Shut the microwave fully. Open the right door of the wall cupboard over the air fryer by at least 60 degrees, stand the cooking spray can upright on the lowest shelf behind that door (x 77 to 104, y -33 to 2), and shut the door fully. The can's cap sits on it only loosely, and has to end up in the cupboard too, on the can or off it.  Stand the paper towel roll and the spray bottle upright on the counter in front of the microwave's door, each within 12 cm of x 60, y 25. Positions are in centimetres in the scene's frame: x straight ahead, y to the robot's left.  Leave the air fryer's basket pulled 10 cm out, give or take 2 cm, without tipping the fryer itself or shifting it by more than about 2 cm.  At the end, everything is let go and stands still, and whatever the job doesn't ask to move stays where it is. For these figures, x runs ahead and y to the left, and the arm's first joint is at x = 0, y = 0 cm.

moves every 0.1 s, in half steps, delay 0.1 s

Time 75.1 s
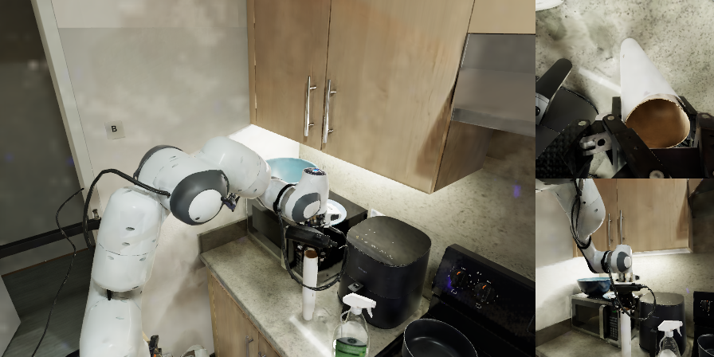C525 R539686474503600503409501542052e457572397

R488468498
R489476500
R492486501
R496494502
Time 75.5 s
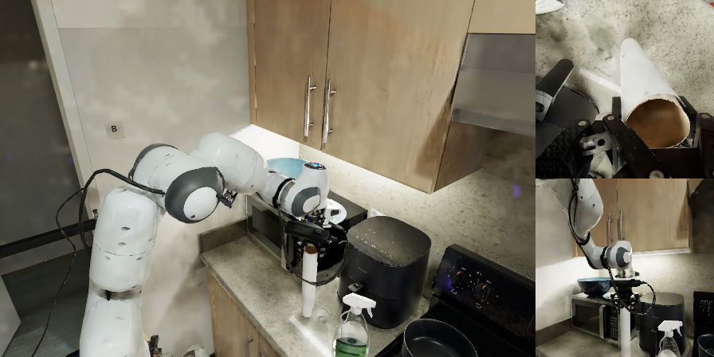C525 R538682474501600503409500542052e455571397

hold
hold
R502504499
R503504501
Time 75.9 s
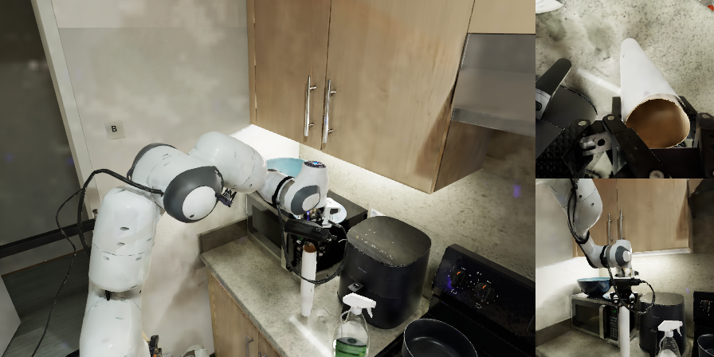C525 R537682474501600503409500541052e455571397

R501504502
R501504502
R501504502
R501504502
R501504502
R501504502
hold
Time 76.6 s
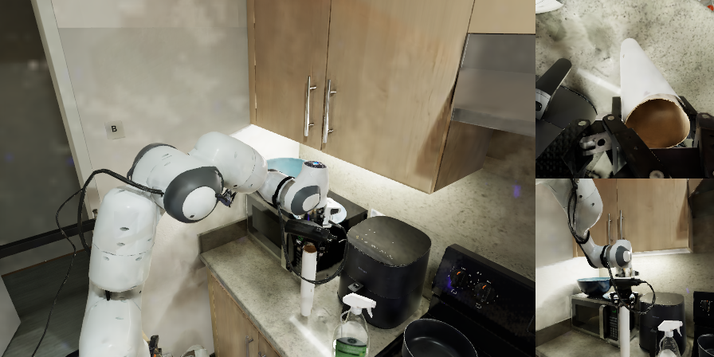C525 R537682474501600503409499541052e455571397

hold
hold
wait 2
R481498523
R460498545
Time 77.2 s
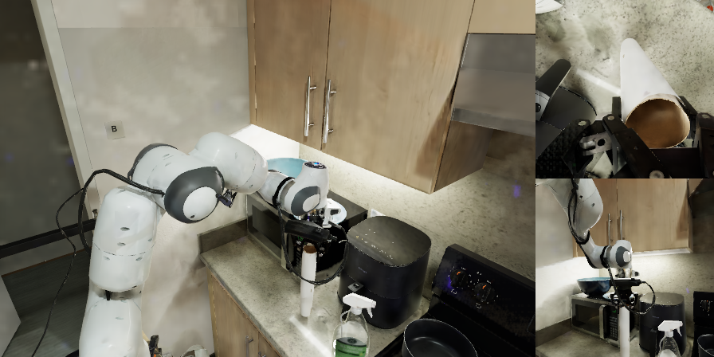C525 R537682474501600503409499541052e455571397

R441500561
R431500570
R427502569
R428502567497506499490
